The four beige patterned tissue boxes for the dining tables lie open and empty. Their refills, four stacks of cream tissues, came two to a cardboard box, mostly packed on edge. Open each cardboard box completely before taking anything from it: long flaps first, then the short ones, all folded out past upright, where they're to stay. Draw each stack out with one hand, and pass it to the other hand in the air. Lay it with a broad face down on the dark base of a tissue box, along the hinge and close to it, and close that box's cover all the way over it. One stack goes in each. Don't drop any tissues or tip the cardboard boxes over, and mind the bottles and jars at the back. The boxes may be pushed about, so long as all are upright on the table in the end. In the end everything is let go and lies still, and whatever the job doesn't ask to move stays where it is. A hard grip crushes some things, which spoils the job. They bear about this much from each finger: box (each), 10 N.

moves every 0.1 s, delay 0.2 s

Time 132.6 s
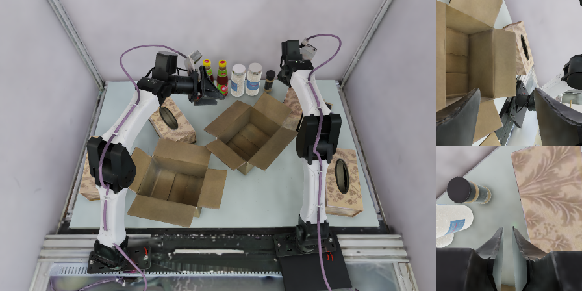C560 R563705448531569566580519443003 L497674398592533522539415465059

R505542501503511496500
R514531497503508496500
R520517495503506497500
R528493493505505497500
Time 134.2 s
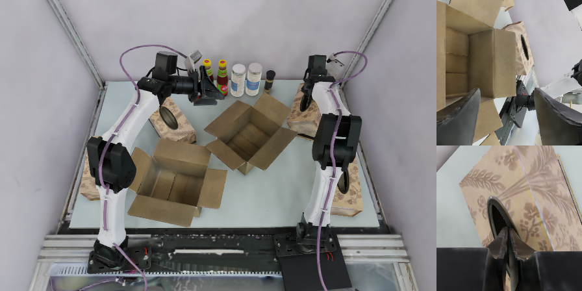C560 R595712436541568560573515433000 L497674398592533522539415465059

R523467490505498498500
R509456486505498498540
R498448479504498498540
R492443473504498498540
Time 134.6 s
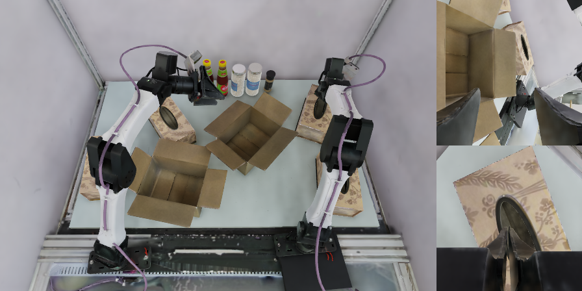C560 R604710432541568560573516433008 L497674398592533522539415465059

R490444468503499498540
R492461473501499499540
R494482480498500499528
R495499486496500500508
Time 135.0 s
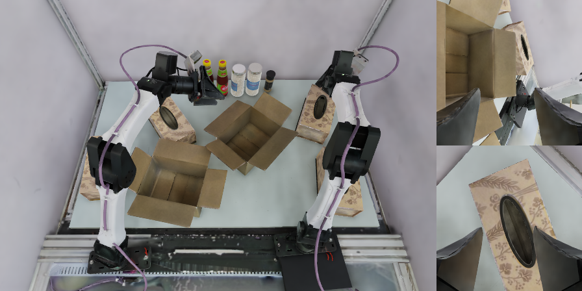C560 R603692427541564565574519435077 L497674398592533522539415465059

R496505489496500500500
R496503491
R496502493
R497501494
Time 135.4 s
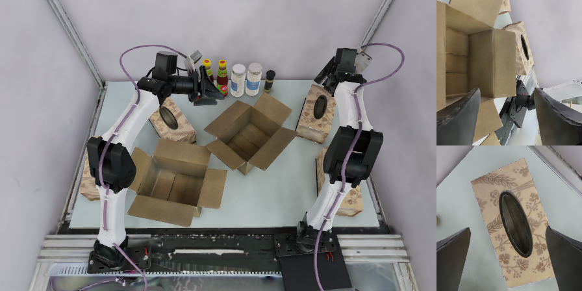C560 R603692426541565564574518435084 L497674398592533522539415465059

R499497495
R500494497
R500493498
R500494499
